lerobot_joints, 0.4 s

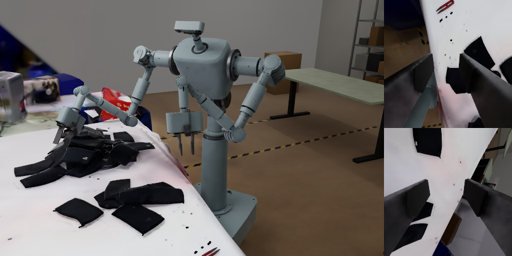R joints 153 -80 -64 -99 17 92 -116, 725 -489 262, 67 5 -74, 74 4 67, 60. L joints -159 -103 142 -104 -8 136 -99, 599 160 311, 18 16 -97, 68 -74 0, 44. Base. Head 0 66. Camera 1762 832 912, -82 -46 -34, -49 87 0
{"right_j1.pos": 153.1, "right_j2.pos": -80.4, "right_j3.pos": -63.5, "right_j4.pos": -98.8, "right_j5.pos": 16.8, "right_j6.pos": 92.2, "right_j7.pos": -116.4, "right_grip.pos": 69, "left_j1.pos": -159.4, "left_j2.pos": -103.1, "left_j3.pos": 141.6, "left_j4.pos": -104.0, "left_j5.pos": -8.4, "left_j6.pos": 136.4, "left_j7.pos": -98.6, "left_grip.pos": 50, "forward.pos": 0.0, "left.pos": 0.0, "turn_left.pos": 0.0, "pan.pos": 0.1, "tilt.pos": 66.0}

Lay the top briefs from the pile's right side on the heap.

{"right_j1.pos": 153.1, "right_j2.pos": -80.4, "right_j3.pos": -63.5, "right_j4.pos": -98.8, "right_j5.pos": 16.8, "right_j6.pos": 92.2, "right_j7.pos": -116.5, "right_grip.pos": 68, "left_j1.pos": -159.4, "left_j2.pos": -103.1, "left_j3.pos": 141.6, "left_j4.pos": -104.0, "left_j5.pos": -8.4, "left_j6.pos": 136.4, "left_j7.pos": -98.6, "left_grip.pos": 50, "forward.pos": -0.4, "left.pos": -3.8, "turn_left.pos": 2.4, "pan.pos": 0.0, "tilt.pos": 65.9}
